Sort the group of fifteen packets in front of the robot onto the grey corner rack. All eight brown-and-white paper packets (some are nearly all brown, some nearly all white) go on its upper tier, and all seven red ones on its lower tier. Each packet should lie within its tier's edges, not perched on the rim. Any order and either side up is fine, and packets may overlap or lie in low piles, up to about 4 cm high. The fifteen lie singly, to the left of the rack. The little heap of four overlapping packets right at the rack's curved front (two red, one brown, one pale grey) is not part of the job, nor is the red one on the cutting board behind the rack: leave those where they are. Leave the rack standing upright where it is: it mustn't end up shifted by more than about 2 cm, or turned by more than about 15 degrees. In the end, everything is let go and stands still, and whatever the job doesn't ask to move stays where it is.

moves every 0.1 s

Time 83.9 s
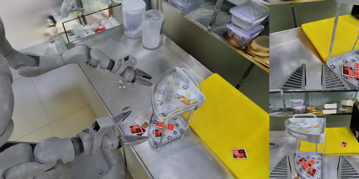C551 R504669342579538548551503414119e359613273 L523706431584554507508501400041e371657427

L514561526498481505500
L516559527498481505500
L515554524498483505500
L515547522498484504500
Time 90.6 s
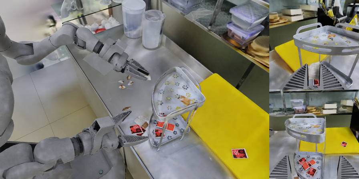C551 R504669342579538548551503414119e359613273 L513666406585542469466500406028e364648442

L487447467499517495500e509486518
L492451464499516496500
L508462466500512498500
L520473468501509499500
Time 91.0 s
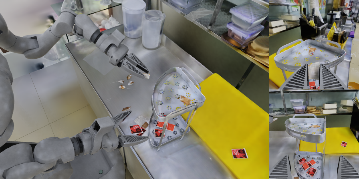C551 R504669342579538548551503414119e359613273 L512651394580539454450500413028e370644448

L536486464501506501500
L549495464502503502500
L552502469503501503500
L548506472504500503500
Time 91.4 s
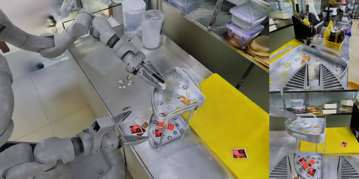C551 R504669342579538548551503414119e359613273 L530652378575544451445500416028e396640446

L538520478505500505500
L530531482506500508500e540480493
L521528489505500507500e530481497
L515519494504500504500
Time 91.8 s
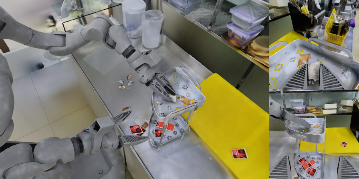C551 R504669342579538548551503414119e359613273 L540663371570555454445500416028e411634442

L508508497502500502514
L504501498501500500511
L502499500500500500506
hold
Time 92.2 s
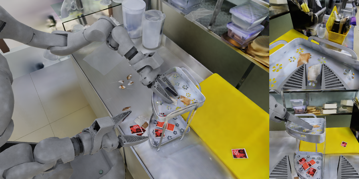C551 R504669342579538548551503414119e359613273 L541665371569556455445500416038e413633442

hold
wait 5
L495490503499500497500
L490479506497500495500
L481469512495500493500
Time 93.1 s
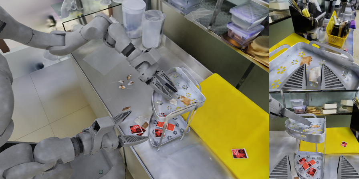C551 R504669342579538548551503414119e359613273 L540660372572552454445501416038e410634443

L473464515494500491500
L461475522495500493500
L451489527496501496500e440506522
L446500532498499497500e429503521
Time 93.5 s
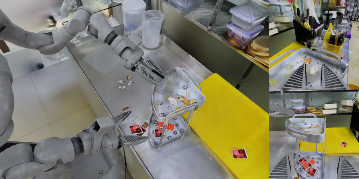C551 R504669342579538548551503414119e359613273 L524646383577540450445500416038e388639450

L444506535499497497500
L449524528500495500500
L455540521500492503500
L464555515501487505500
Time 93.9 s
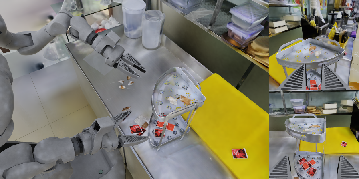C551 R504669342579538548551503414119e359613273 L506655396582539459455502411038e361641450

L471566511501484506500
L474571507501484507500
L476572506500484507500
L477570506500483507500
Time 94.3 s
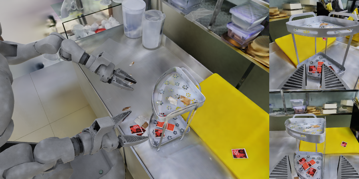C551 R504669342579538548551503414119e359613273 L497682401586547480477502403038e346647438

L477570507500482507500
L478569508499482507500
L479569509499482507500
L479569509499482507500
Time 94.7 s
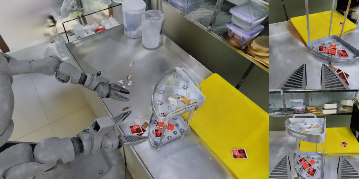C551 R504669342579538548551503414119e359613273 L489709405584555503502502400038e339652423

L479569508498482507500
L481563508498484506500e498512459
L483557507498485505500e502510462
L487541504498489504500
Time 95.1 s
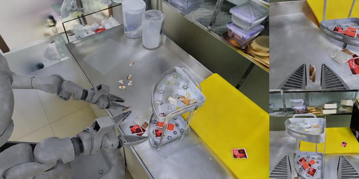C551 R504669342579538548551503414119e359613273 L482733409577561519524501403038e339657409

L491527501498493503500
L496512501499496501500
L498505500
hold
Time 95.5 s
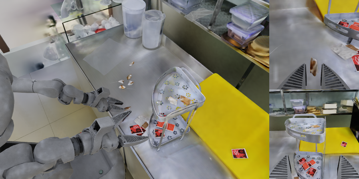C551 R504669342579538548551503414119e359613273 L481738409575562522528500404038e340658406

hold
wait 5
L510506503500498500500
L521512506500496500500
L520509506
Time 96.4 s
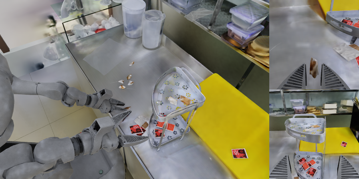C551 R504669342579538548551503414119e359613273 L485742410574563525531500405038e344659405

L513505504
L506504502
L503502501
L502501500
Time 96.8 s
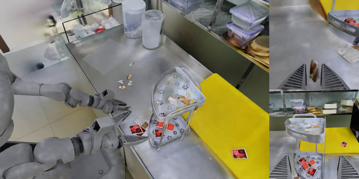C551 R504669342579538548551503414119e359613273 L486744411574563525532500405038e347660405

L502500500
L502500499
L502500499
L502500499500501500491
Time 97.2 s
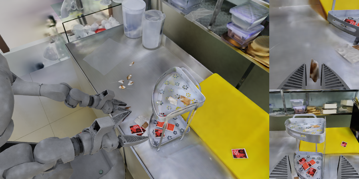C551 R504669342579538548551503414119e359613273 L487744411574563525532500405036e347660405

L502500499500501500491
L501501499500501500490
L500501500500500500495
L500500500500500500484
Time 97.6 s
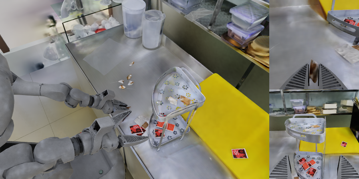C551 R504669342579538548551503414119e359613273 L487744411574563525532501405022e347660405

L500500500500500500487
L500500500500500500490
L500500500500500500492
L500500500500500500493
L500500500500500500493
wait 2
L499492499
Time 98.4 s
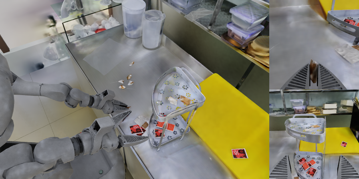C551 R504669342579538548551503414119e359613273 L487743411574562525532500405018e347660405

L498483499
L494476499
L492474500
L494484502
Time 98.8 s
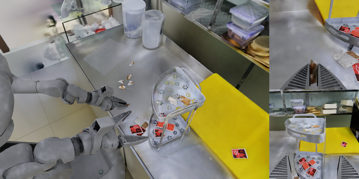C551 R504669342579538548551503414119e359613273 L486734410574562524531500405018e344659404

L496496502
L497501503
L498501503
L498501503
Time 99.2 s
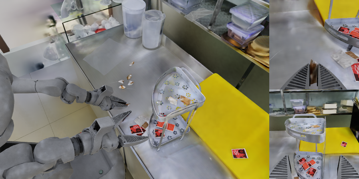C551 R504669342579538548551503414119e359613273 L486734410574562525531500405018e343659404

L498501503
L498501502
hold
hold
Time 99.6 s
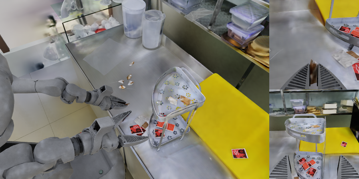C551 R504669342579538548551503414119e359613273 L485734410574563525532500405018e343659405

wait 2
L503488501500503499507
L505476501501507498500
L509455500501514496500
L513439500501518494500
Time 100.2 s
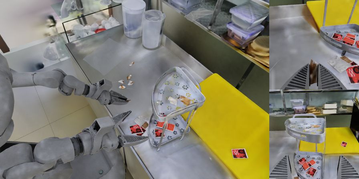C551 R504669342579538548551503414119e359613273 L488721411579559515519499402019e341656413

L514430502502520493500
L514430501502521493500
L514429502502521493500
L514429502501521493500
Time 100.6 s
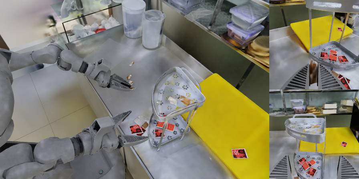C551 R504669342579538548551503414119e359613273 L493692411586551491490499401019e340649431

L515429502500520492500e512480539
L515429502500520492500e517480537
L515429501499520493500
L517430504499520494500
